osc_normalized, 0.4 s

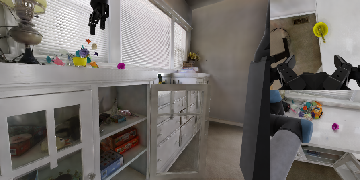R 643 39 553, 0 14 -99, 95 -30 -4, 85. Camera 188 500 352, 48 -87 -11, -87 -49 0

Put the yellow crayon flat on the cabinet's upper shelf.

[0.116, 0.070, -0.158, 0.014, -0.036, 0.245, -1.00]
